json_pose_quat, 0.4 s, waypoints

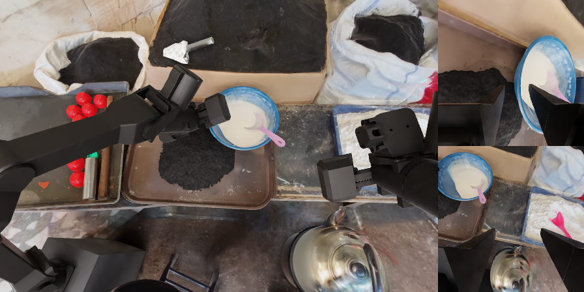R 378 -225 234, 51 11 -85, 45 -88 16, 63. L 450 90 77, 51 -28 -81, 34 -80 49, 35. Camera 176 -31 628, 36 11 -92, 29 -96 0
{"right": {"position": [0.378, -0.225, 0.234], "rotation": [0.014, 0.930, 0.247, 0.272], "gripper": 0.063}, "left": {"position": [0.450, 0.090, 0.077], "rotation": [0.211, 0.922, 0.237, 0.224], "gripper": 0.035}}

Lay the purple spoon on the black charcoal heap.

{"right": {"position": [0.398, -0.166, 0.206], "rotation": [0.043, 0.891, 0.431, 0.135], "gripper": 0.044}, "left": {"position": [0.416, 0.181, 0.123], "rotation": [0.207, 0.923, 0.237, 0.222], "gripper": 0.041}}
